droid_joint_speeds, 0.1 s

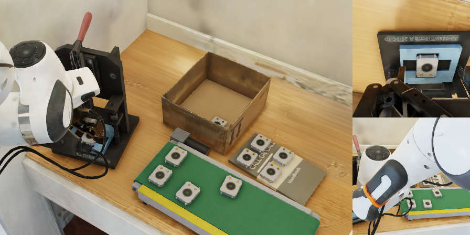R joints 6 23 12 -130 -23 169 21, 564 220 91, 27 11 -96, -32 95 1, 81. Camera 149 -369 899, 54 40 -74, 59 -81 0

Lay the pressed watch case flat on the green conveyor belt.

[0.12, 0.22, -0.14, 0.12, -0.06, 0.11, 0.07, 0.07]
